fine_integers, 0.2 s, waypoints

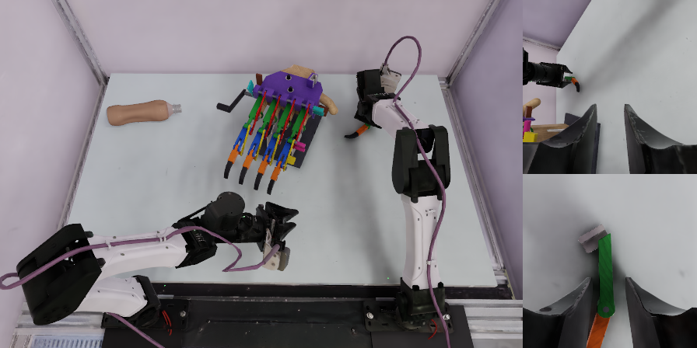R 580 -297 21, 60 -37 -71, -50 -87 3, 33. L 182 -35 148, 14 -95 -29, -62 14 -77, 26. Camera -174 18 958, 51 2 -86, 2 -100 -1
57980,-29669,2097,26299,-6895,10636,3288,18185,-3466,14848,8809,-21412,16759,2633

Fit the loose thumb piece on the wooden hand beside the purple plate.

58571,-29493,1802,26502,-6994,10775,3191,18177,-3469,14847,8829,-21424,16739,2714
